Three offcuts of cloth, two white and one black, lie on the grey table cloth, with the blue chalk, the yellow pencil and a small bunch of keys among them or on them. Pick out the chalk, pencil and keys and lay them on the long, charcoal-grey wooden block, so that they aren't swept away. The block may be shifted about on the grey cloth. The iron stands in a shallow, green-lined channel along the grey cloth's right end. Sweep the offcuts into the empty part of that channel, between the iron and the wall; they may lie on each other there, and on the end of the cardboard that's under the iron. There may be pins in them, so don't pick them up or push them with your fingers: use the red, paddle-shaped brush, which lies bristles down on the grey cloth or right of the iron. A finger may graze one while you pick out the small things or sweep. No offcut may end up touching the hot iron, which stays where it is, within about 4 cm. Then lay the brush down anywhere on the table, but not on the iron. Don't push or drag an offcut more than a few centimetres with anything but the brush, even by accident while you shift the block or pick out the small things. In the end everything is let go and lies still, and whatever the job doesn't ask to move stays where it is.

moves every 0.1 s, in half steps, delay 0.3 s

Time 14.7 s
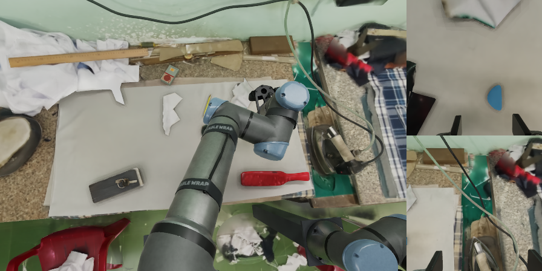C578 R632608286498587550600500505088 L557697298500600500597500524055

L504500502
hold
hold
hold
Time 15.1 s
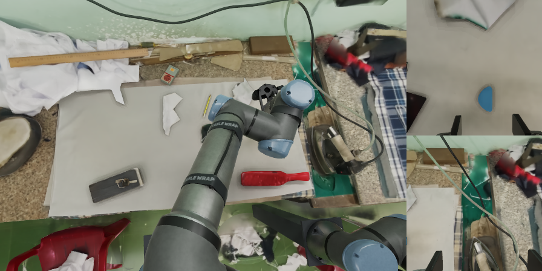C578 R632608286498587550600500505088 L559697299500600500596500527055

hold
L500522498500500500487
L502544498500500500487
L504576498500500500487
L504598496
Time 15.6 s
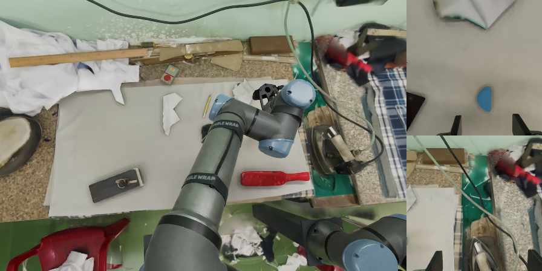C578 R632608286498587550600500505088 L560697299500600500596500527055

L504596498
L502586498
L502566498
L500550498
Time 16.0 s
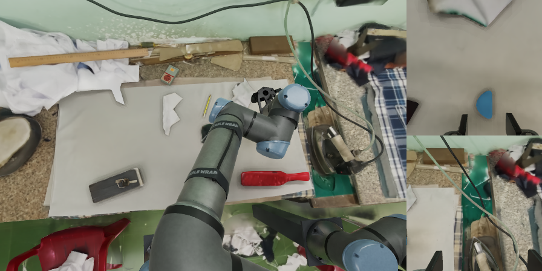C578 R632608286498587550600500505088 L560704299500600500596500527042

L500532498
L500520498
L500512498500500500460
L500506498500500500460
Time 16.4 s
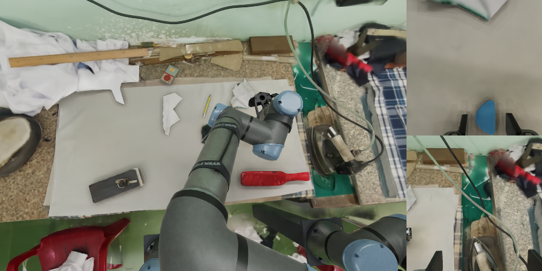C578 R632608286498587550600500505088 L560713299500600500596500527042

L500502498500500500460
hold
L500498500500500500473
L500498500500500500479
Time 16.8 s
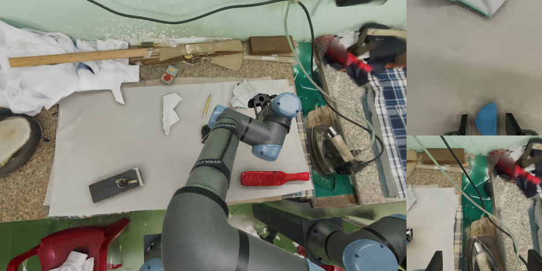C578 R632608286498587550600500505088 L560715299500600500596500527035

L500482500500500500479
L500466500500500500479
L500440500
L500416504
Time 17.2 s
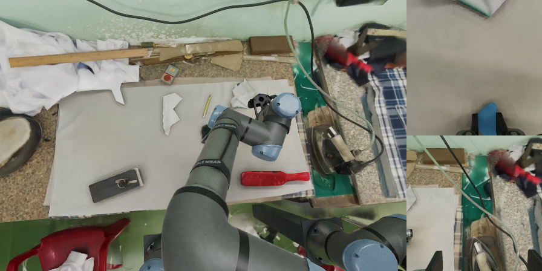C578 R632608286498587550600500505088 L560715299500600500596500527021

L500410504
L500408502
L500430502
L500452502
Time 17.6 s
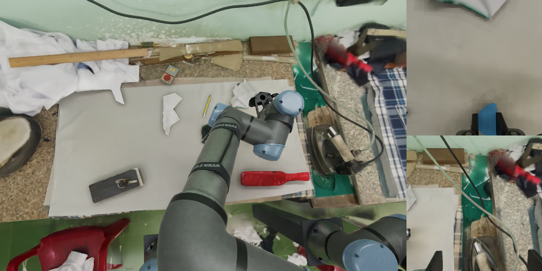C578 R632608286498587550600500505088 L560710298500600500596501527021

L500470502
L500484502
L500490502
hold
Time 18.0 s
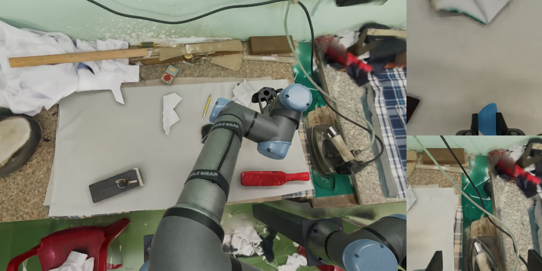C578 R632608286498587550600500505088 L560701298500600500596501527021

hold
L500504502
L500506502
L500506502
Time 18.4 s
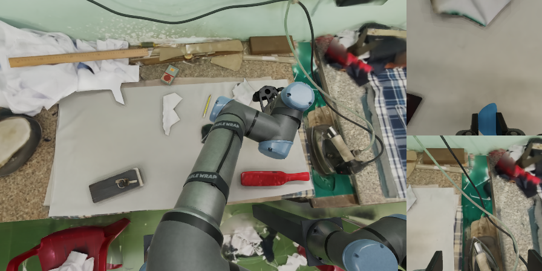C578 R632608286498587550600500505088 L560699298500600500596500527021

L500506500
L500506500
hold
hold
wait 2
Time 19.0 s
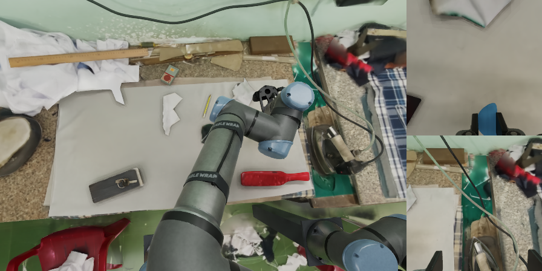C578 R632608286498587550600500505088 L560699299500600500596500527021

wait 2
L479498490500506500490
L456496482500512500490
L417494468500524500490
L383492457500534500490
L348492442500544500490
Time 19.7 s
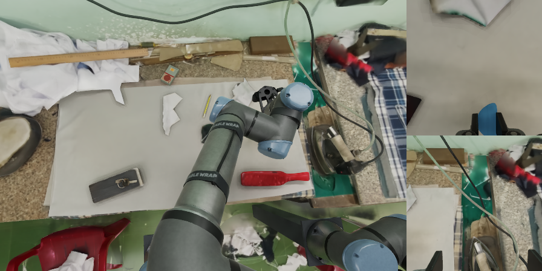C578 R632608286498587550600500505088 L560700298500600500597500526021

L321492430500550500490
L304494424500556500490
L294494419502558500490
L289494415502560500490
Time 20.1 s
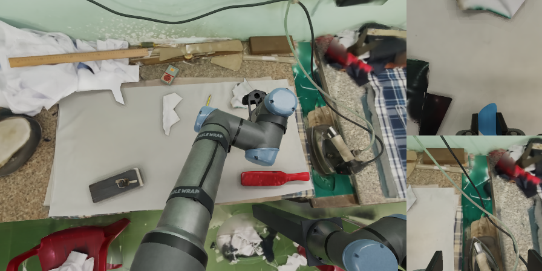C578 R632608286498587550600500505088 L547699293500600499599501514021

L287494415502560500490
L287494413500560500490
L287494413500560500490
L287496413500560500490
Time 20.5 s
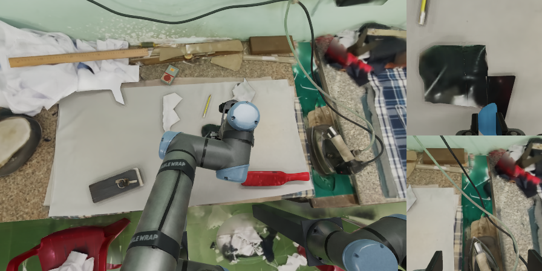C578 R632608286498587550600500505088 L522699284500600499599500490021

L287496413500562500490
L287496413500562500490
L287496413500562500490
L289496411500560500490
